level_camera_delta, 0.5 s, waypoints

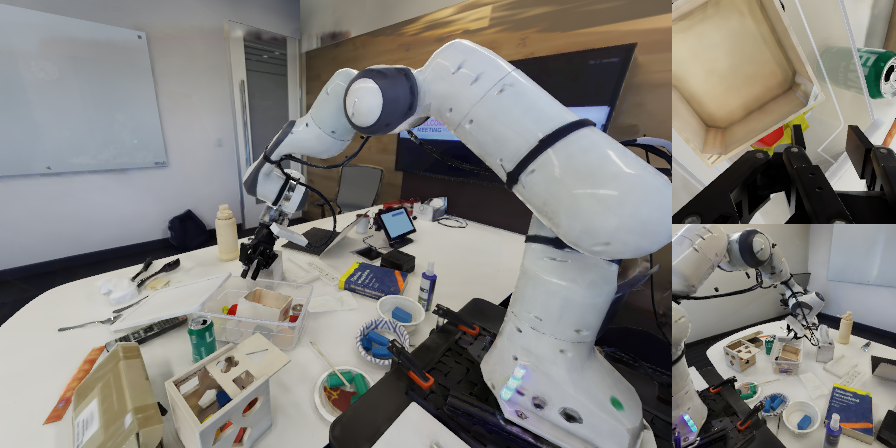R -249 431 718, -35 84 -41, -54 -54 -64, 36. Camera 610, 1 34 94, 100 -3 0

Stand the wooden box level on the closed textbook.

R557501462534443501499
